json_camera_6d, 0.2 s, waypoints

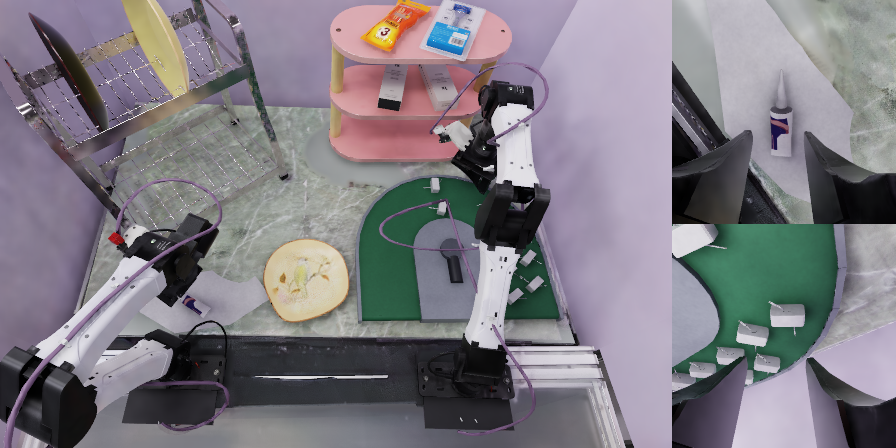R 363 -104 1040, -2 50 87, 58 -70 42, 49. L -343 128 911, -52 14 84, 51 -74 44, 44. Camera 962, 3 -50 -87
{"right": {"position": [0.363, -0.104, 1.040], "rotation": [-0.813, -0.514, 0.274, 0.582, -0.699, 0.415], "gripper": 0.049}, "left": {"position": [-0.343, 0.128, 0.911], "rotation": [-0.683, -0.661, -0.310, 0.512, -0.737, 0.441], "gripper": 0.044}}

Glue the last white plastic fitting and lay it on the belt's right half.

{"right": {"position": [0.363, -0.099, 1.036], "rotation": [-0.811, -0.510, 0.288, 0.585, -0.686, 0.432], "gripper": 0.049}, "left": {"position": [-0.343, 0.129, 0.911], "rotation": [-0.680, -0.665, -0.309, 0.515, -0.733, 0.445], "gripper": 0.045}}
